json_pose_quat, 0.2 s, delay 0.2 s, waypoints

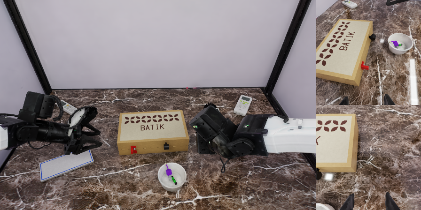R 281 -154 138, 72 5 -70, 6 -100 -1, 38. L 270 192 158, 28 -80 -53, -95 -31 -4, 45. Camera -169 -1 663, 76 0 -65, 0 -100 -1
{"right": {"position": [0.281, -0.154, 0.138], "rotation": [0.016, -0.921, -0.025, -0.389], "gripper": 0.038}, "left": {"position": [0.270, 0.192, 0.158], "rotation": [0.271, 0.703, -0.522, 0.400], "gripper": 0.045}}

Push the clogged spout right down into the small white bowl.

{"right": {"position": [0.281, -0.153, 0.138], "rotation": [0.012, -0.919, -0.029, -0.393]}, "left": {"position": [0.262, 0.199, 0.139], "rotation": [0.268, 0.724, -0.514, 0.374]}}
